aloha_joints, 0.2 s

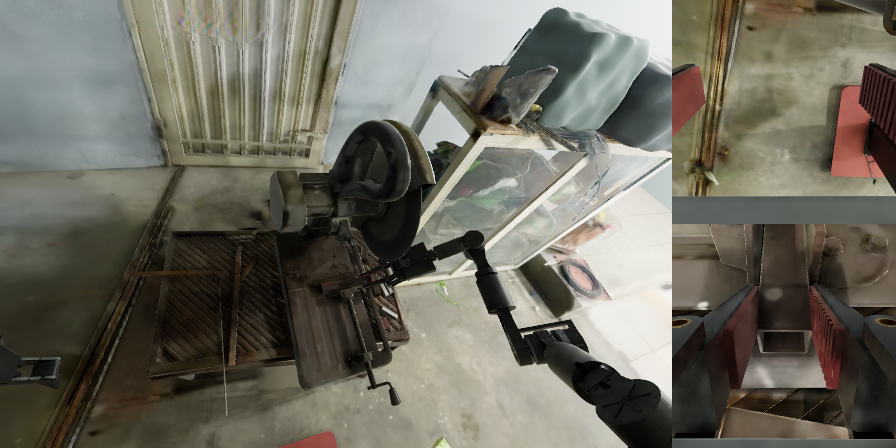R joints -81 60 116 -67 92 98 -99, 530 -297 84, 3 81 -59, 100 3 9, 28. L joints 50 71 -95 -113 -48 142 -51, 374 469 178, 0 1 -100, 2 -100 -1, 86. Camera 185 111 864, 56 -35 -75, -26 -93 25
[0.879, 1.237, -1.652, -1.969, -0.842, 2.481, -0.884, 1.00, -1.419, 1.049, 2.033, -1.167, 1.613, 1.703, -1.725, 0.33]

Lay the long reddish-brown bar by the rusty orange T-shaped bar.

[0.879, 1.237, -1.652, -1.969, -0.842, 2.481, -0.884, 1.00, -1.426, 1.044, 2.055, -1.190, 1.633, 1.723, -1.705, 0.00]
